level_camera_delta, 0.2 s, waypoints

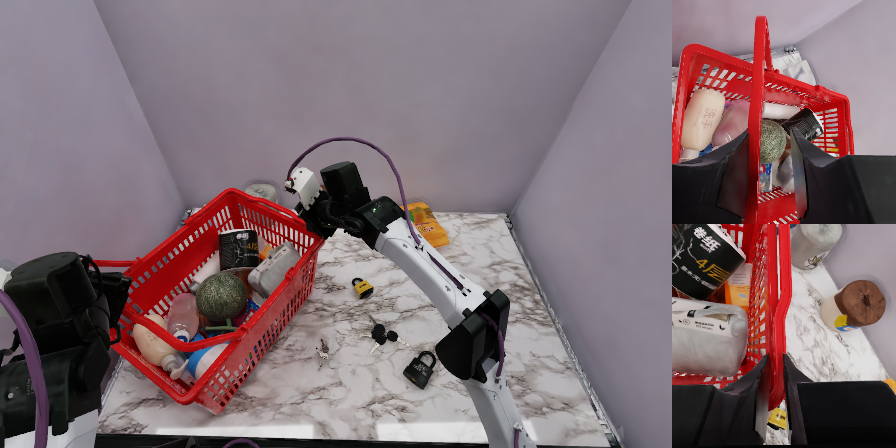R -57 566 552, -64 53 56, 51 -26 82, 13. L -371 465 307, -58 39 72, 39 -65 66, 32. Camera 826, 1 72 70, 100 -1 0

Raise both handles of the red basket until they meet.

R490440480532496488496 L499500499500500500499
